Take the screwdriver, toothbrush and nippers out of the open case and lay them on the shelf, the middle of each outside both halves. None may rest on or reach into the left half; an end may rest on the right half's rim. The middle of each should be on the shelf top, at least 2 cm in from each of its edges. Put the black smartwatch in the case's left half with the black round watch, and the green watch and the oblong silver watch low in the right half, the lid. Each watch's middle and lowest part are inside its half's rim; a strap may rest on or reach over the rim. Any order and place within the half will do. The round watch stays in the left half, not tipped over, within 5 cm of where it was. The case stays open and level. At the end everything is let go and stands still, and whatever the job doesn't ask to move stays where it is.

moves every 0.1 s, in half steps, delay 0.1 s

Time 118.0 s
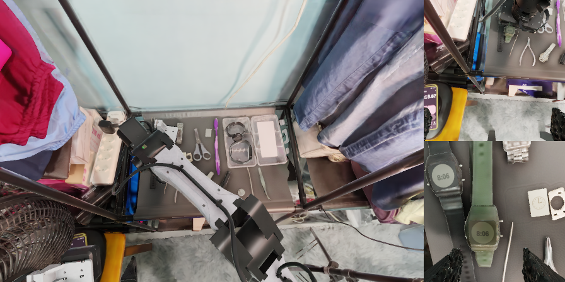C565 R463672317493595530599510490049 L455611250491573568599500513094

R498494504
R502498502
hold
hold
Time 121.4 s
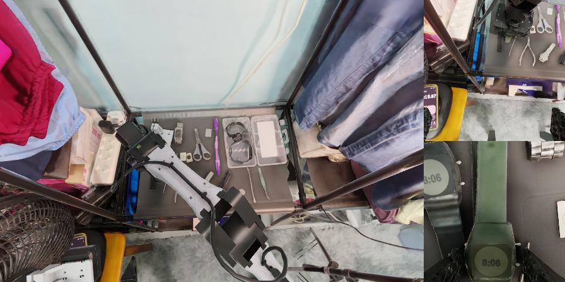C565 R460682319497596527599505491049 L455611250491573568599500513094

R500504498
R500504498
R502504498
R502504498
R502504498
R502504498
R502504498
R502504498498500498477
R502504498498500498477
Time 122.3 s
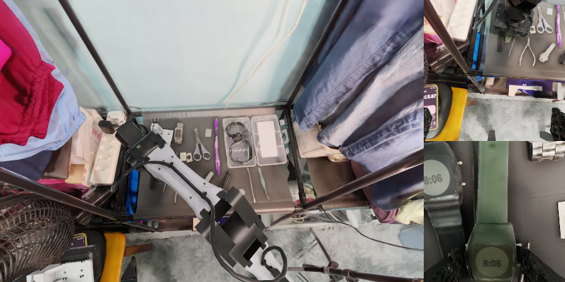C565 R460682319497596528599505491044 L455611250491573568599500513094

R500504498498500500487
R500504498498500500488
R500504498498500500489
R500502498498500500489
hold
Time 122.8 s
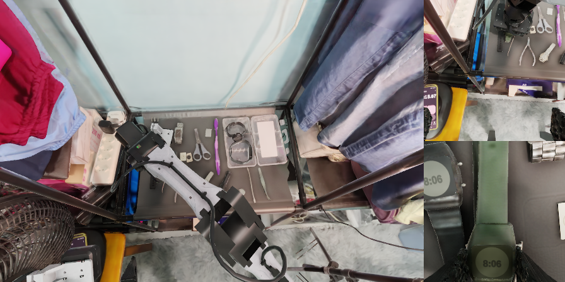C565 R460683320497596528599505491038 L455611250491573568599500513094

hold
R500476498502500504490
R498450498505500507490
R498426498509500511490
R498400498513500515490
R500402498513500515490
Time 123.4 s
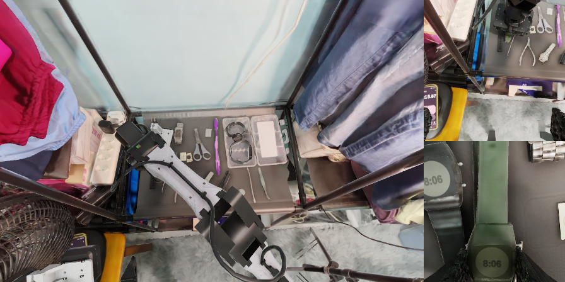C565 R460682319498596527599505491038 L455611250491573568599500513094

R498404502513500515490
R493412505513500513490
R495422506511500511490
R495424506511500511490
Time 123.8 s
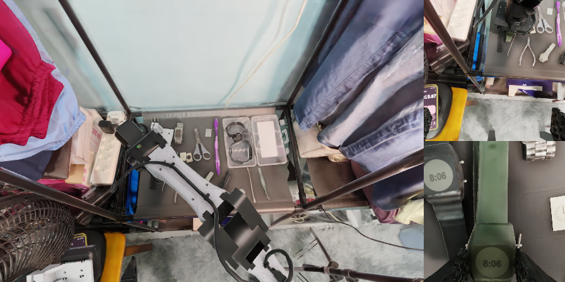C565 R460680319496596528599506491038 L455611250491573568599500513094

R495424506511500511490
R495426506511500511490
R495432506511500511490
R498452504507500507490
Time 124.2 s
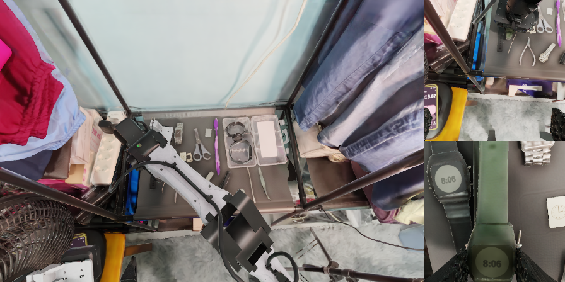C565 R460675319494595530599509491038 L455611250491573568599500513094

R500480502
R502506498
R502516500
R502514500
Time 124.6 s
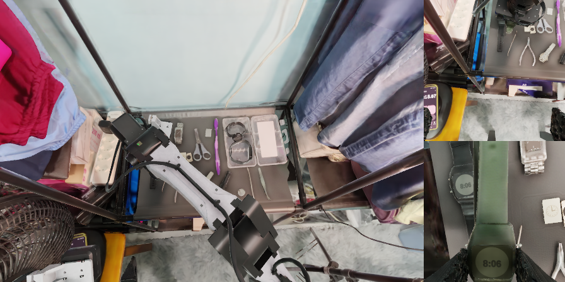C565 R459669319491594533599512492038 L455611250491573568599500513094

R500514502
R500514500
R500514500
R500512502
R500512502
R500512502
R500512500
R500510500
R500506502
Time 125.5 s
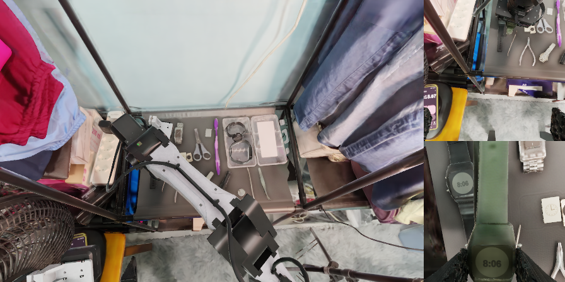C565 R460670319492594532599511492038 L455611250491573568599500513094

hold
hold
hold
R500496502
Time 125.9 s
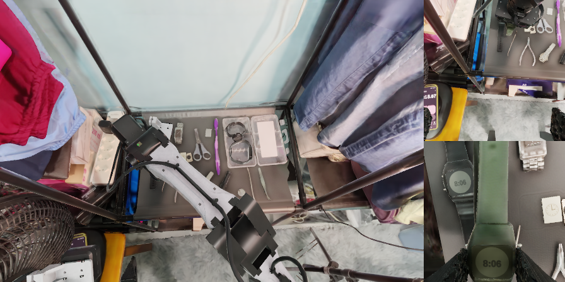C565 R460671319492595531599511492038 L455611250491573568599500513094

R500496502
R500496502
R500496502
R500496502
R500496502
hold
R516478505
R533460509502500498490
R561452511502502496490
R583442513502502496490
R603432515502502496490
R609434518504502496490
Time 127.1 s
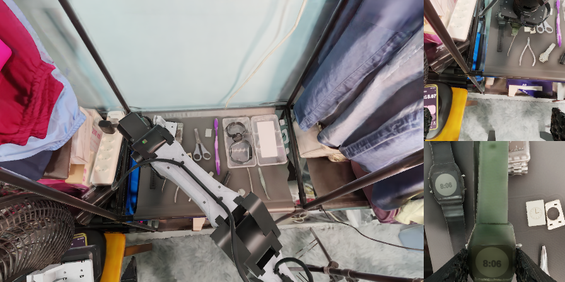C565 R466670320495595531599507493038 L455611250491573568599500512094

R605446515506500497490
R602462509
R570472506
R565470514508498503490
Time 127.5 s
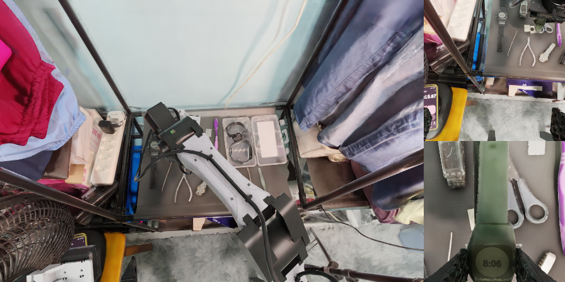C565 R482666321501596529600502491038 L455611250491573568599500512094

R566466520510498503490
R585466520510498503490
R566462520510500505490
R566462520510500505490
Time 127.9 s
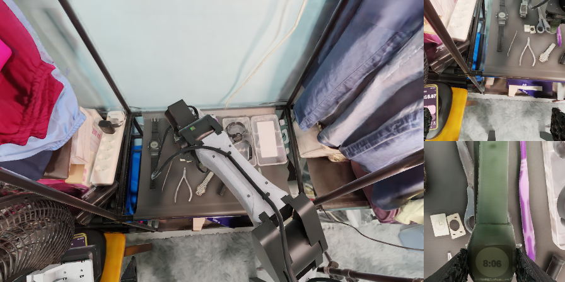C565 R494666323503596528600499492038 L455611250491573568599500512094

R567466518510498505490
R581470513510496503490
R563470510510498503490
R565466514510498505490
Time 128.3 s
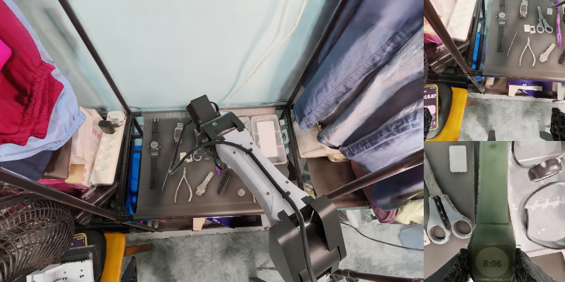C565 R505666325506596528600496492038 L455611250491573568599500512094

R565468516512496505490
R579472515510496503490
R561472511510498505490
R561470515510498505490
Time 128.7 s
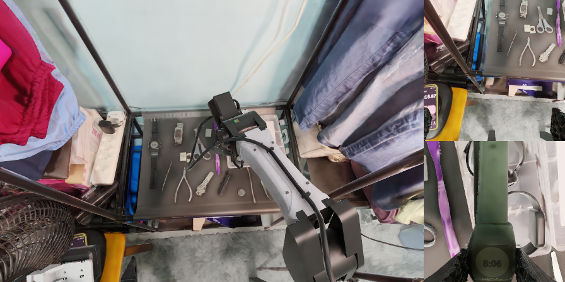C565 R517665327508595529599494492038 L455611250491573568599500512094

R563472512510496505490
R577472513510496503490
R561472509510498505490
R561474511510498505490
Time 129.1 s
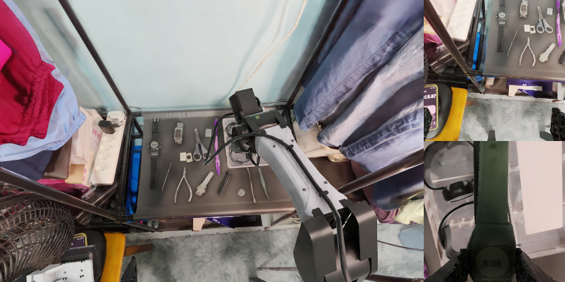C565 R528665329511595529599492491038 L455611250491573568599500512094

R561478511510496505490
R573480511510494505490
R557478509510496505490
R545498510512496505490
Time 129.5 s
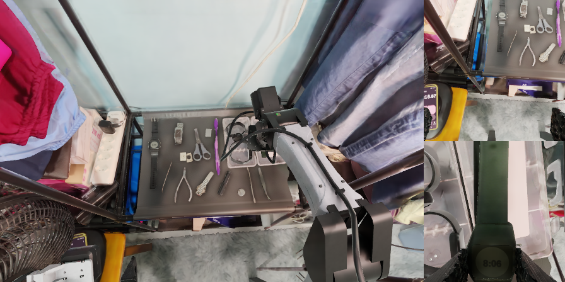C565 R540666330513595528599489491038 L455611250491573568599500512094

R529520509512494503490
R527534508512494503490
R521518512512496503490
R515516517510500505490
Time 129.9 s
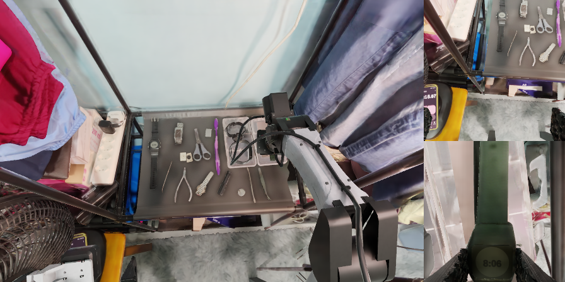C565 R546672330514595528599487494038 L455611250491573568599500512094

R503520516508500505490
R499532508501500506490
R500542502495500506490
R500540498496500504490
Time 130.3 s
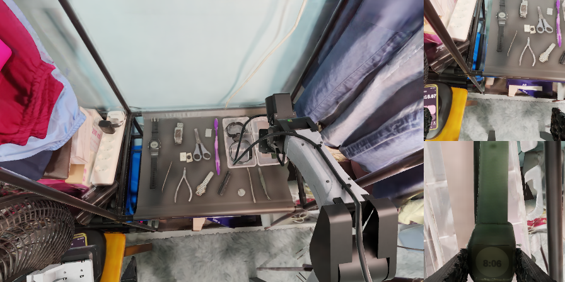C565 R547673332514594530599487494038 L455611250491573568599500512094

R500534498495500506490
R500528500
R500528500497502506490
R500532498497502506490
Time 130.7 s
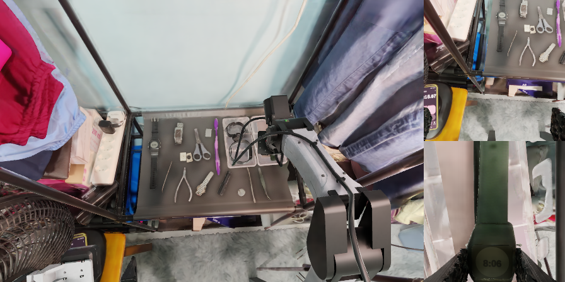C565 R547677332515595528599486495038 L455611250491573568599500512094

R500532498495502506490
R500528500497502506490
R500522500
R500514502
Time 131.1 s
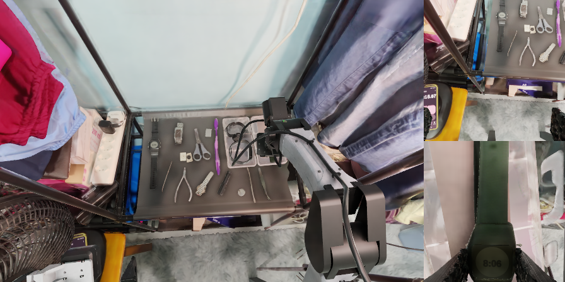C565 R547680331515596525599486495038 L455611250491573568599500512094

R500508502501502506490
R500508502501502506490
R500508502501502506490
R500508502501502506490
R500508500501502506490
R500510498
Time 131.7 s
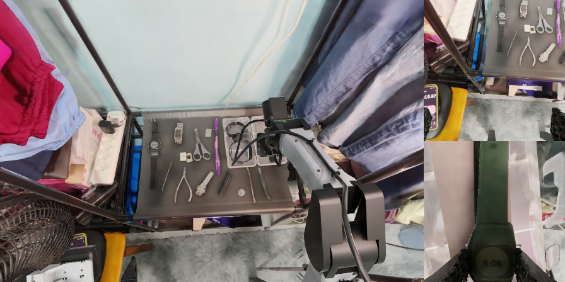C565 R547680332514596526599487495038 L455611250491573568599500512094

R498510496
R498506496
R498504496
R498504496
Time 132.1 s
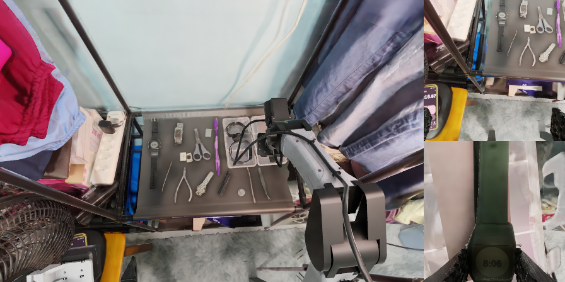C565 R547681332513596526599488494038 L455611250491573568599500512094

R500504496
R500504496
R500504496
R500504496
R500504496
R500504496
R500504496
R500504496
R500504496498500500514
R500504496498500500510
R500502498498500500506
hold
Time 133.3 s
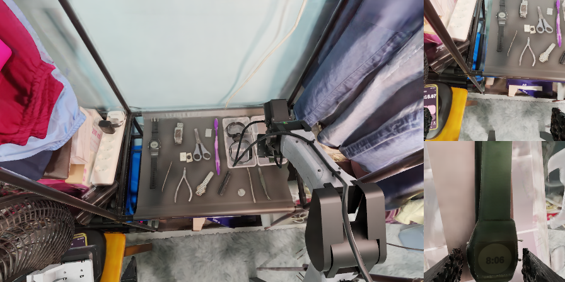C565 R547682331512596525599489495048 L455611250491573568599500512094

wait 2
R498470502506500499500
R492444503514500501500
R486398503518500502500
R478354504522498504500
R453358508522498506500
R424380517522498506500
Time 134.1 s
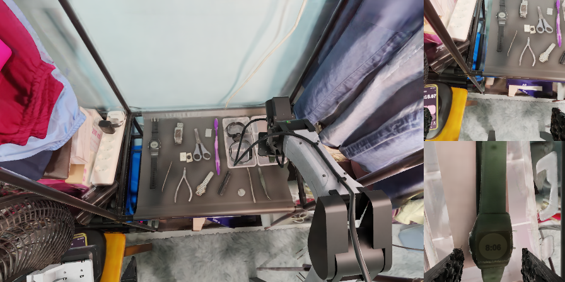C565 R546675331512595528599490494047 L455611250491573568599500512094

R400416513520496506500
R426444501512498505500
R435454504510502503500
R434454514514504503500
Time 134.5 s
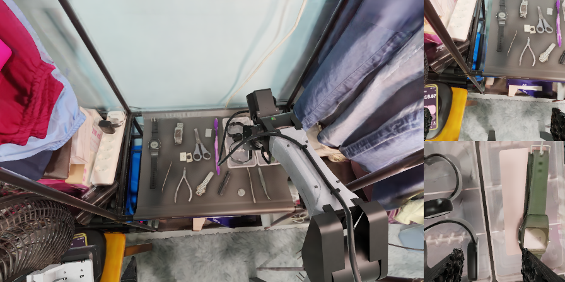C565 R533667333507594534600493498047 L455611250491573568599500512094

R420456521516504503500
R428468516512502501500
R428478514510502501500
R430480516510504499500
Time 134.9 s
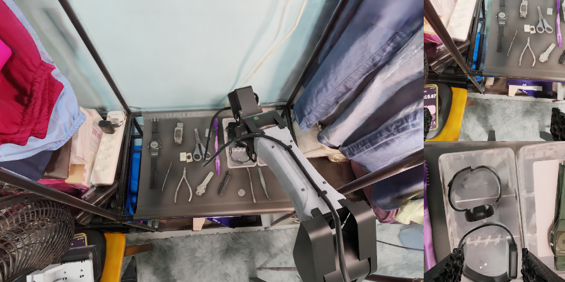C565 R521664334504593538600497498047 L455611250491573568599500512094

R420476521512504499500
R432474516512504499500
R430474514512504501500
R432474514512506501500
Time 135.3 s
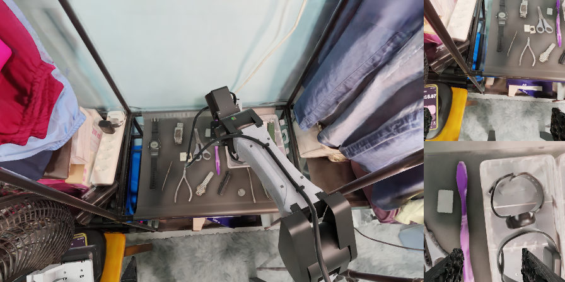C565 R510665336502592540600498499047 L455611250491573568599500512094

R420474521514504501500
R432476514512502499500
R433476512510502499500
R432476514510504499500
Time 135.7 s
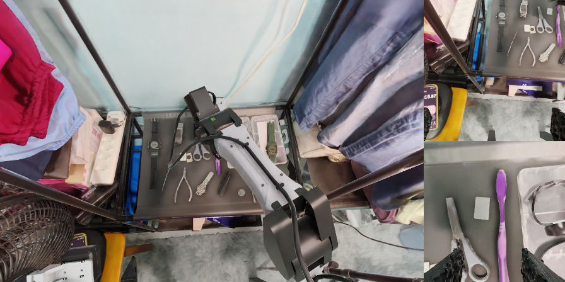C565 R498665337500590543600500500047 L455611250491573568599500512094

R420476519512504501500
R435478510512504499500
R435490506510504499500
R443496507510504499500
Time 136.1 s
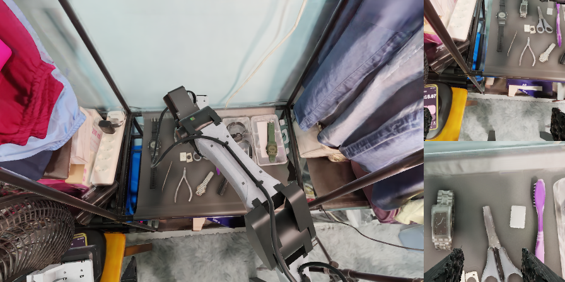C565 R486665340498589546600502500047 L455611250491573568599500512094

R443498513512504499500
R445500509512502499500
R455490510512502499500
R463486513514504501500
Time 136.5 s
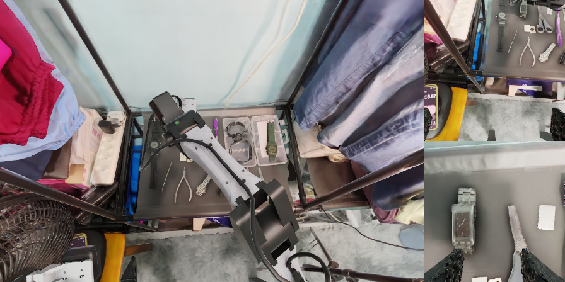C565 R478669340498589546600502501047 L455611250491573568599500512094

R471484515514504501500
R474486516514504501500
R472486518514502503500
R470486517514502503500
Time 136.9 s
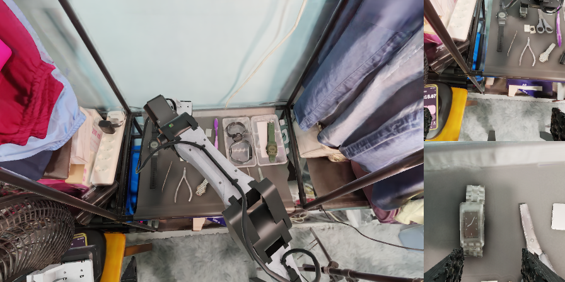C565 R476672340499589546600501500047 L455611250491573568599500512094

R468482519516502503500
R468482519516502503500
R470480517516502503500
R474476518516502503500
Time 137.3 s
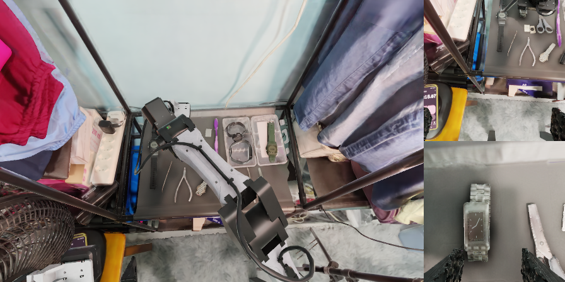C565 R474674340499589546600501500047 L455611250491573568599500512094

R478470518516502503500
R480470518516502503500
R482470517514502503500
R483472515514502503500
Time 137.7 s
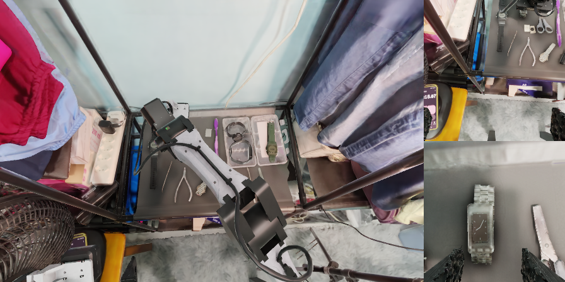C565 R473674340498588548600502500047 L455611250491573568599500512094

R485474513512502503500
R489480509508500501500
R495486506
R500494504
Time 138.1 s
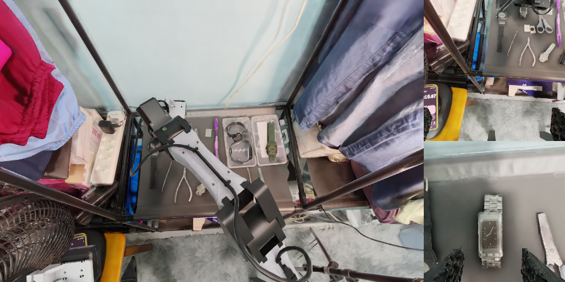C565 R471671342497585552600503500047 L455611250491573568599500512094

hold
R502504498
R502504498
R502504498
R502506498
R502506498
R502504498
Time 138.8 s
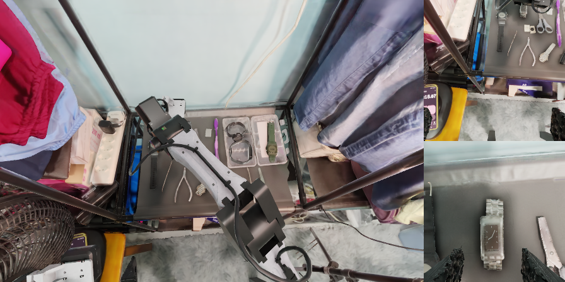C565 R471671342498585553600503500047 L455611250491573568599500512094

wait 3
R502502496
R502500498
R502518504
R501534512498496498500
R499552516496496498500
R493558515496494498500
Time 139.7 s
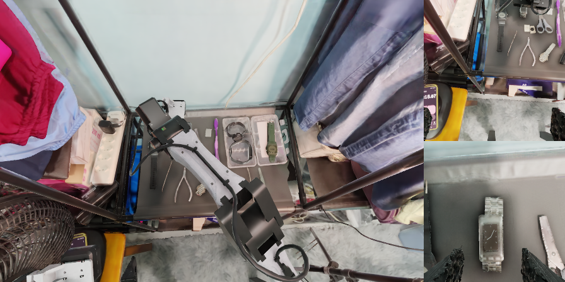C565 R471674342499586551600501500047 L455611250491573568599500512094

R493548515498496500500
R493534515498498502500
R491518515
R493512515
